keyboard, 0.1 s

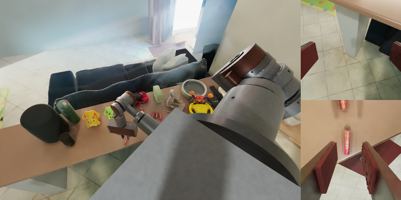R -146 820 365, 0 100 0, 98 0 -18, 27. L -692 806 -23, -56 68 48, 65 0 76, 84. Base. Head -49 52. Camera 882, 0 78 62, 100 0 0

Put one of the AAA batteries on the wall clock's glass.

R> x1
